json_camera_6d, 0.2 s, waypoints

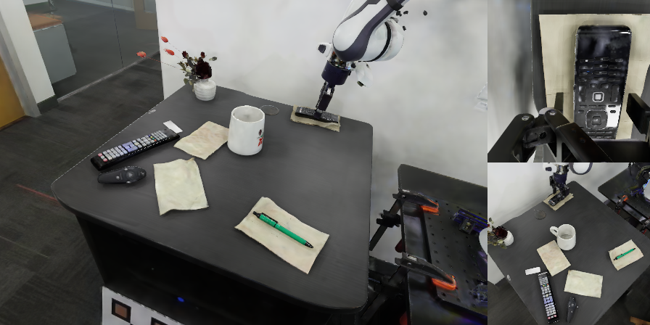R 246 -169 954, -21 73 65, -29 59 -75, 66. Camera 481, 9 -77 -63
{"arm": {"position": [0.246, -0.169, 0.954], "rotation": [0.935, 0.345, -0.086, -0.288, 0.593, -0.752], "gripper": 0.066}}

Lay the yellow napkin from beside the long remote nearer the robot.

{"arm": {"position": [0.235, -0.214, 0.904], "rotation": [0.931, 0.344, -0.124, -0.312, 0.572, -0.759], "gripper": 0.067}}
